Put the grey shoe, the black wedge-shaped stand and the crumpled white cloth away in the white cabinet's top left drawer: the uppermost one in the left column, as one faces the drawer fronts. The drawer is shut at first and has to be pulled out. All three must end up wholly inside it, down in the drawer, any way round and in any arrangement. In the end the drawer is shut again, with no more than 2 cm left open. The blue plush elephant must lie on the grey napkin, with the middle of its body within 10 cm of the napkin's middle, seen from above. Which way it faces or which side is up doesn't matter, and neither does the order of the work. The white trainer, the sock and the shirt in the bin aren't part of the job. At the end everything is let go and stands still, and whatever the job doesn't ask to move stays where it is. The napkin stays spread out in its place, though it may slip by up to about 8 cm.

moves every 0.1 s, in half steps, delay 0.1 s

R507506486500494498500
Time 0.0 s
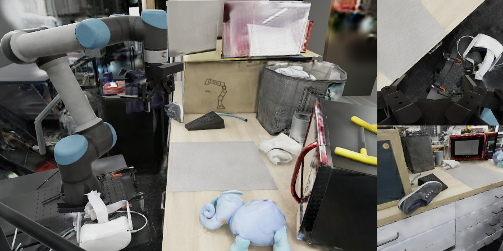C527 R474592462498600502434500425085

R514512474499490496500
R530528443500478490500
R541540424501470485500
R555554396500458482500
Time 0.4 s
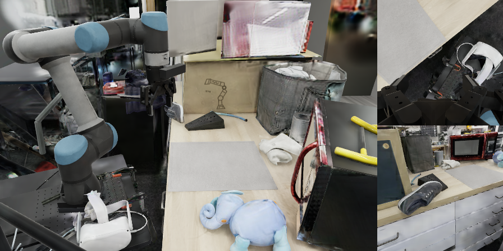C527 R478594456502600501441502419085

R563560384499452480500
R566566373499448480500
R566566373501448479500
R565566375501448479500
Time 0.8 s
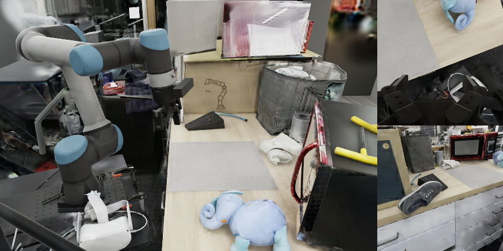C527 R491605432517599503472508404085

R565568375501448477500
R565568375499448478500
R567568375499450478500
R565566377501450479500
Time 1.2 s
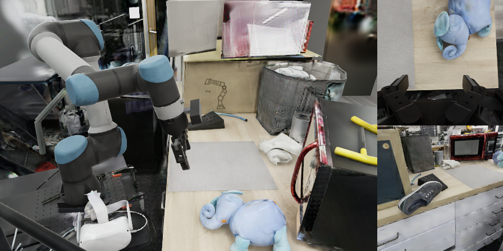C527 R503616409529595510505508400085

R567566377501448477500
R567564375501448477500
R567564375499448478500
R559556387499454480500
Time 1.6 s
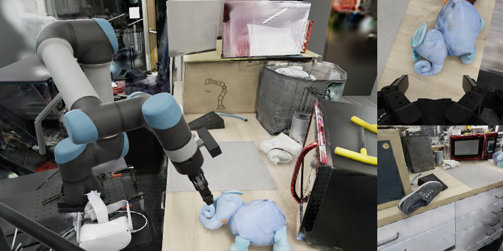C527 R514626389537591519534506406085

R552550401500460482500
R536536429501472487500
R527528448502480491500
R511516479501490496500
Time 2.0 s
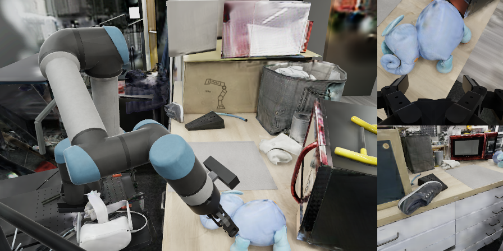C527 R524634372541587528556500417085

R504510491
R499504502
hold
hold
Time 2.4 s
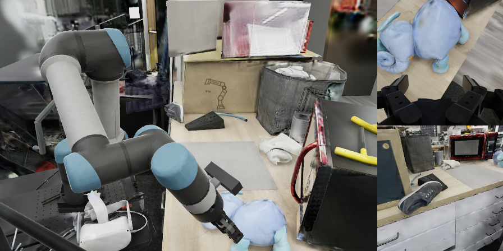C527 R524635370541586529558500418085

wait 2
R505516503503500497483
R512530505505500495483
R525558508509500487485
R533578510513500485500
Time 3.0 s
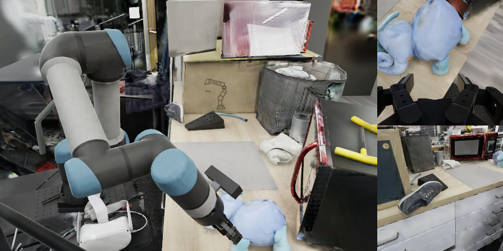C527 R526639371544584531558500418068

R538586513514500482500
R539582515511502485500
R535568516506502490500
R531558519
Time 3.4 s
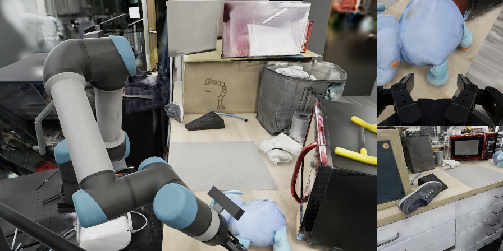C527 R532651373552578536557500418068

R527546520
R524540521
R515524513
R506512507
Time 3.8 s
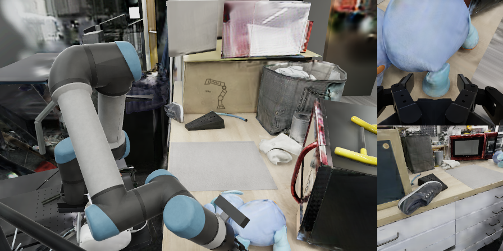C527 R537659376553577536557500418068

R501504504
R500502502
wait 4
R500502502502498500460
R500500502502498500460
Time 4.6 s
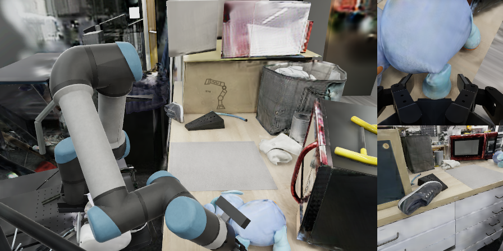C527 R537660377552577537557500418066

R500500500500500500460
R500498498500502500460
R500500498500500500463
R500498500500498500463
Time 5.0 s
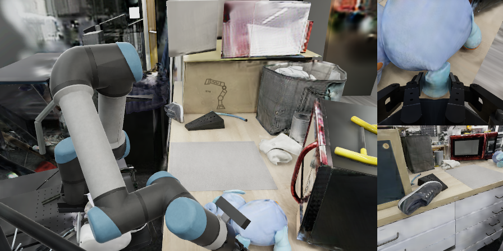C527 R537660377553577537557501418038

R500500500500500500463
hold
hold
hold
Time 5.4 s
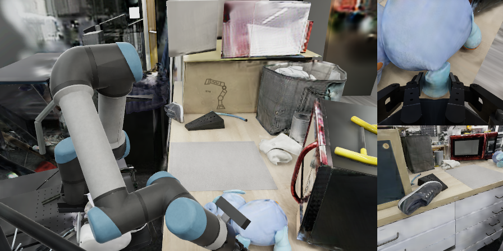C527 R537660377553577537557501418038

hold
R498486500
R497474503
R491452506
R490436509
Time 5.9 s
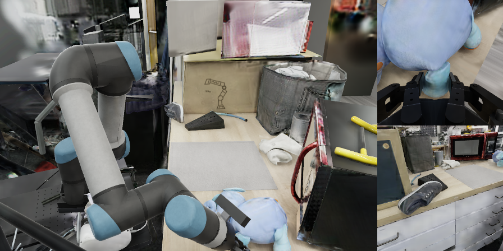C527 R537657377552577537557501418038

R491438506
R495450503
R498472500
R500482498
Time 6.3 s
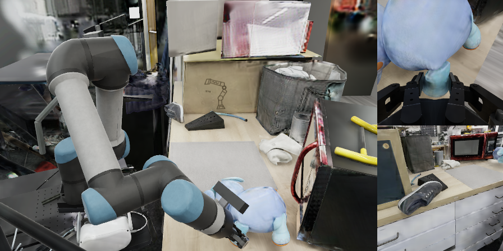C527 R535649379552577538557501418038

R501492496
R501494498
R501494498
R501494498
R500496498
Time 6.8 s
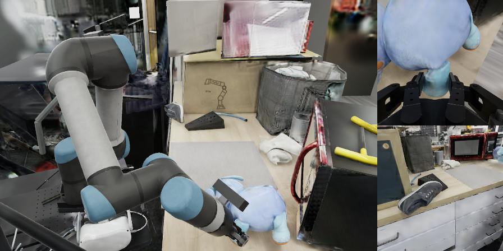C527 R535648379552577537557501418038

hold
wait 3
R499498515
R498498527
R494498561
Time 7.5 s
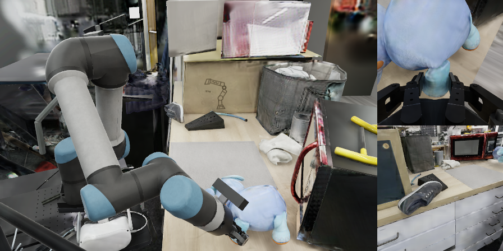C527 R535648380553577537557501418038

R491500582
R489500616
R489500632
R486500647
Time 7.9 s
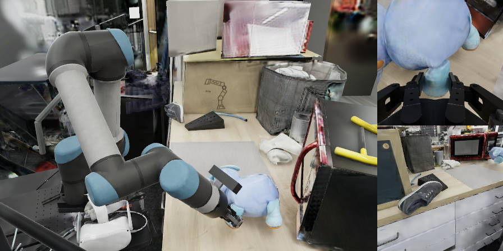C527 R534647395553577537557500418038

R484500648
R484500648
R484500648
R484502648
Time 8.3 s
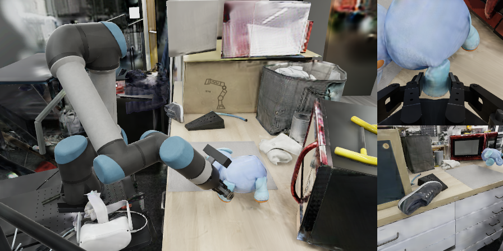C527 R531646420553577537557500418038

R484502648
R484502648
R484500648
R485506633
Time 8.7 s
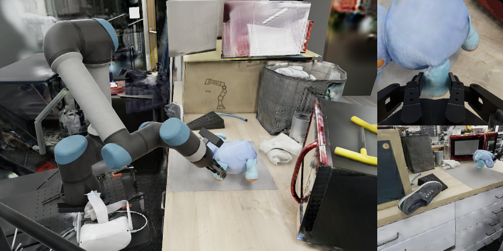C527 R529646446553577537557500418038

R486510621
R488526587
R491536564
R494548534
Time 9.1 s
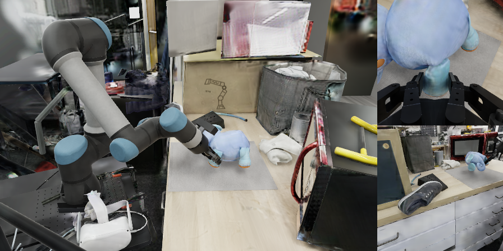C527 R527648466553576537557500418038

R495554524
R495554512
R496550507
R495532503
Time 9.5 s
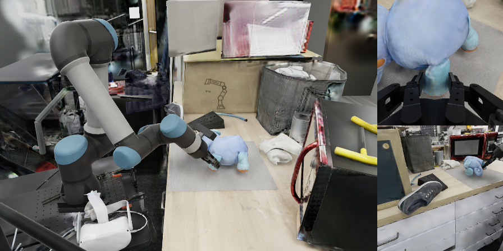C527 R527655469553576537557500418038

R497518503
R495508503500498502523
R495508503500498502523
R497508503500500502523
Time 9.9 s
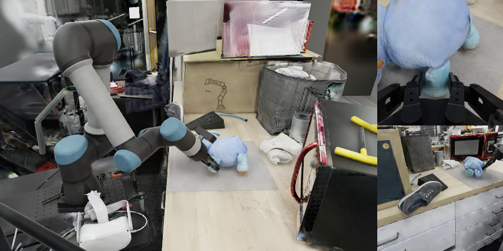C527 R527658469553576537557500418044

R497506503500500502516
R499504502
R499504502
hold
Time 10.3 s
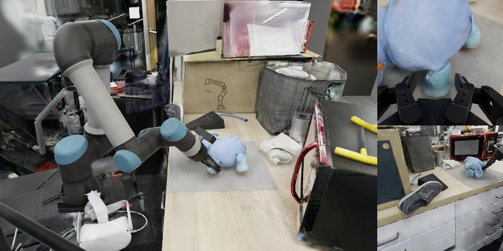C527 R527658469552577537557500418061

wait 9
R490488494
R483474488
R463446476
R449428469
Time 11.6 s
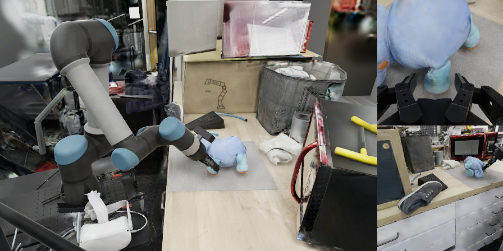C527 R524655468552577537558501418061

R428408482500500498525
R418402501500500498525
R403400534500500498523
R398402553500502500511
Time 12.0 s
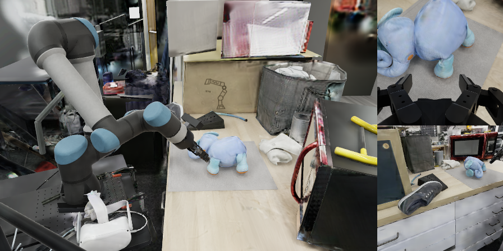C527 R510638467552577537558500418085

R398416582498500499500
R402426596
R413454618493494498500
R422470630492494500500
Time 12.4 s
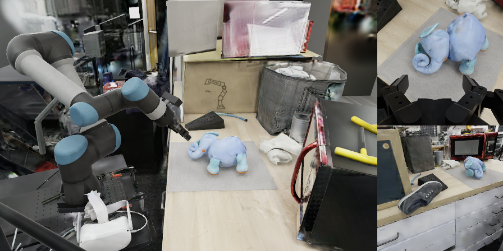C527 R494626481552577536558499418085

R435492641489492498500
R438496645489494498500
R441502646489492498500
R441502646489492498500
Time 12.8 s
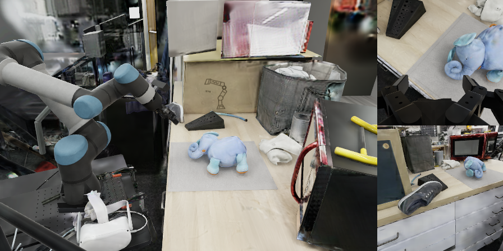C527 R482623506551579533561493421085

R443502646491492498500
R443500646491492498500
R445500647489492498500
R444498645489492498500
